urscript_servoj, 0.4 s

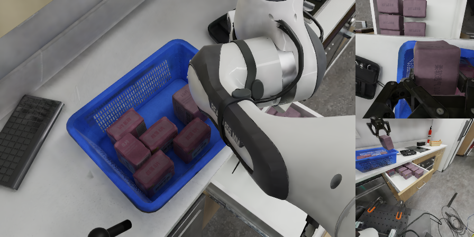R joints -3 -4 14 -120 -1 126 -43, 562 98 226, 15 -1 -99, -80 58 -13, 63. Camera 146 204 851, 49 5 -87, 3 -100 -4
servoj([-0.0610, -0.0706, 0.2429, -2.0908, -0.0241, 2.1939, -0.7525])
rq_move(58)

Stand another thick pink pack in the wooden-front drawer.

servoj([-0.2071, -0.1481, 0.1652, -2.1953, -0.0462, 2.0656, -0.2503])
rq_move(185)
